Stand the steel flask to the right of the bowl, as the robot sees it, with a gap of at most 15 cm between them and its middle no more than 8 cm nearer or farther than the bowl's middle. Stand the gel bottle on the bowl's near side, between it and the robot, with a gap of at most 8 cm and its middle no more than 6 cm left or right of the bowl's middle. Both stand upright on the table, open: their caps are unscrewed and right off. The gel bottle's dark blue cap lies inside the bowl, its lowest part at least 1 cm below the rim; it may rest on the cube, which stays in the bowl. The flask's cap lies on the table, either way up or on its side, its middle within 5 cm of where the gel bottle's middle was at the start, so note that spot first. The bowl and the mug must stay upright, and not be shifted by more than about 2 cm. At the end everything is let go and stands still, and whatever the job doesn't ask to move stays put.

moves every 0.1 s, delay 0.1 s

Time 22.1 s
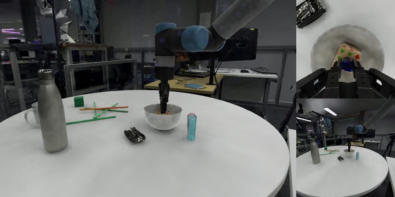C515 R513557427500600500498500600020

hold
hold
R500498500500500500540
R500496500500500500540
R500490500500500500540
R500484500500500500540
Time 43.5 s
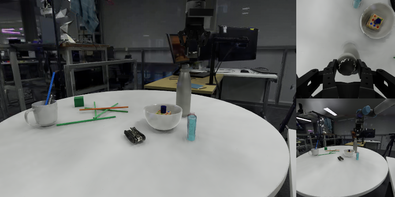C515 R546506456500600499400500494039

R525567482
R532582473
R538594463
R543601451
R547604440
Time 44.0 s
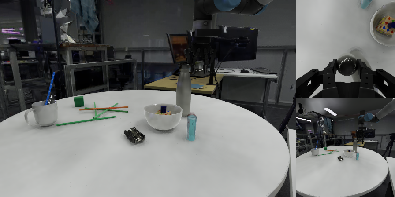C515 R554527450500600499400500494039

R537579450
R538577443
R537573437
R539573429
R538569424
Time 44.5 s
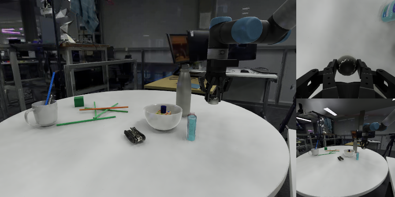C515 R566553433500600499400500494039

R535560426
R529548435
R521534451
R513521468
R507512482
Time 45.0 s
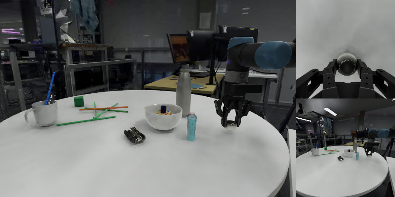C515 R576570412500600499400500494039

R504506491
R502503496
hold
hold
hold
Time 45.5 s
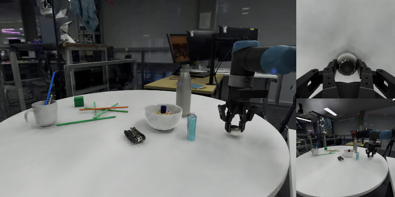C515 R577573409500600499400500494039

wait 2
R500500501
R500501500
R500502500
R500504500
R500504500
R500505500
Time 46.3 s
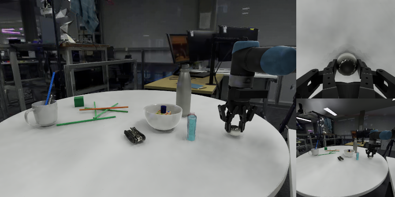C515 R577573409500600500400500494039

R500505499
R500505499
R500504499
R500503499
R500502499
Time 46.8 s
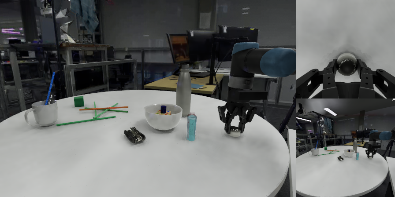C515 R577574409500600500400500494039

R500502499
hold
hold
hold
hold
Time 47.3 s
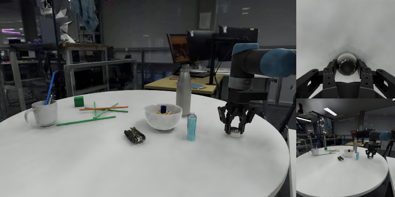C515 R577574409500600500400500494039

hold
R500498500500500500535
R500496500500500500535
R500490500500500500535
R500484500500500500535
R500479501501500500531
